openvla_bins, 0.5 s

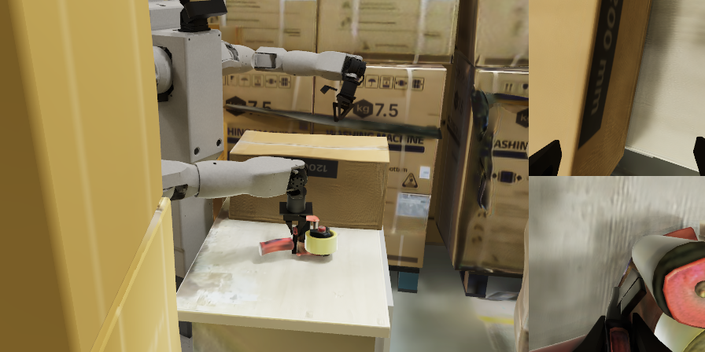R 98 175 1831, 0 85 53, 100 1 -2, 18. L 293 -229 2257, -33 95 0, -3 -1 100, 89. Camera 865, 0 -94 -34

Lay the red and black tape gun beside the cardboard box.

128 140 132 128 128 128 0 128 128 128 128 128 128 255
